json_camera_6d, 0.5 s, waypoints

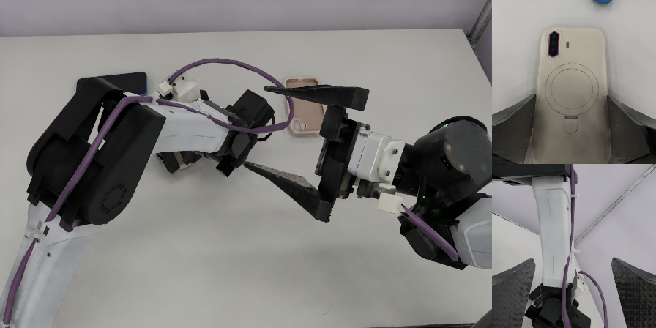R 23 -39 525, -95 -23 -20, 27 -95 -16, 88. L -139 -51 878, -69 -30 66, 68 -59 44, 75. Camera 707, 2 -58 -81
{"right": {"position": [0.023, -0.039, 0.525], "rotation": [0.157, 0.204, -0.966, 0.268, -0.951, -0.157], "gripper": 0.088}, "left": {"position": [-0.139, -0.051, 0.878], "rotation": [-0.259, -0.746, -0.613, 0.676, -0.594, 0.437], "gripper": 0.075}}

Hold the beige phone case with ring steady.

{"right": {"position": [0.024, -0.039, 0.525], "rotation": [0.156, 0.201, -0.967, 0.268, -0.951, -0.155], "gripper": 0.088}, "left": {"position": [-0.133, -0.067, 0.832], "rotation": [-0.431, -0.780, -0.455, 0.720, -0.600, 0.347], "gripper": 0.062}}
